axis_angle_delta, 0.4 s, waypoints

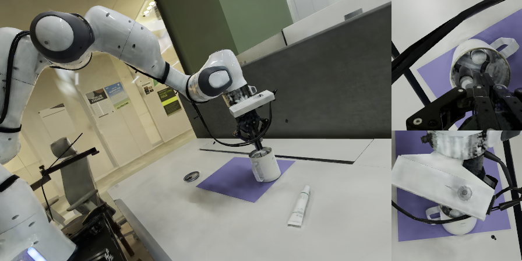R 685 -156 126, 1 -4 -100, -88 47 -3, 8. Camera 180 -693 407, 48 86 -19, 77 -51 -39

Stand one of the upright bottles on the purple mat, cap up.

position: 0.1 -0.4 -1.3; rotation: 0.86 0.40 0.31 2.4; gripper: 0.9
